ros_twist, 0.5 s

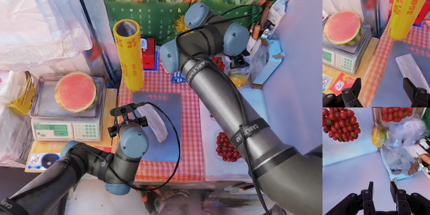R 615 -340 472, 7 -71 -70, 96 -14 23, 39. L 428 108 300, 54 19 -82, 33 -94 0, 84. Camera 93 -6 1147, 43 -3 -90, 0 -100 3

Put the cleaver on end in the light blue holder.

right_twist: {linear: {x: -0.143, y: 0.221, z: -0.131}, angular: {x: 0.96, y: -0.41, z: -0.39}}
right_gripper: {position: 0.060}
left_twist: {linear: {x: -0.025, y: 0.201, z: 0.093}, angular: {x: -0.01, y: 0.01, z: -0.39}}
left_gripper: {position: 0.085}
